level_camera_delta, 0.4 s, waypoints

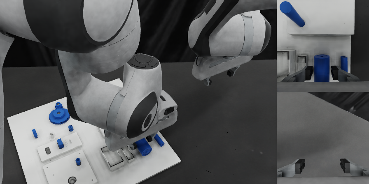R 247 601 680, 0 100 0, 88 0 48, 75. L 9 672 491, 0 100 0, 87 0 49, 39. Camera 706, 0 70 71, 100 0 0

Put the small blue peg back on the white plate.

R500500500500499500503 L469470488500500500494
